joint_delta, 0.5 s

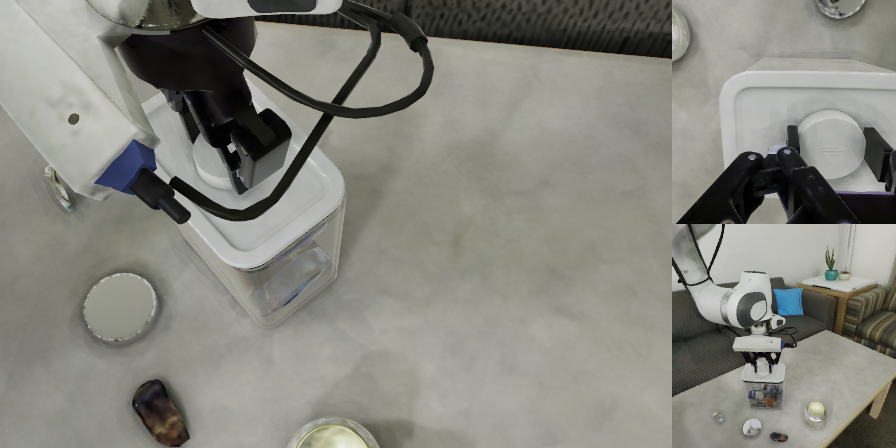R joints -4 61 8 -98 -19 159 -21, 612 61 174, -1 0 -100, -61 79 1, 51. Camera 681 -205 579, 2 45 -89, 100 -5 -1

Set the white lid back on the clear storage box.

R501512500513499503500466
